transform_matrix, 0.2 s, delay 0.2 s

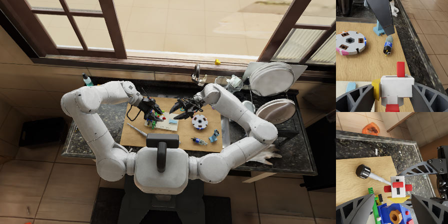R 323 -37 238, -30 80 -52, 34 60 72, 42. L 316 32 205, -27 -76 -59, -96 18 20, 42. Camera -178 -25 1209, 47 2 -88, 6 -100 1
right matrix: -0.892 0.338 -0.301 0.323 -0.039 0.604 0.796 -0.037 0.451 0.722 -0.525 0.238; gripper: 0.042
left matrix: 0.042 -0.963 -0.265 0.316 -0.626 0.182 -0.759 0.032 0.779 0.198 -0.595 0.205; gripper: 0.042

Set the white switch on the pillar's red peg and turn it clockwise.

right matrix: -0.892 0.337 -0.300 0.323 -0.039 0.604 0.796 -0.038 0.449 0.722 -0.526 0.239
left matrix: 0.078 -0.956 -0.284 0.319 -0.608 0.180 -0.773 0.022 0.790 0.233 -0.567 0.208; gripper: 0.000
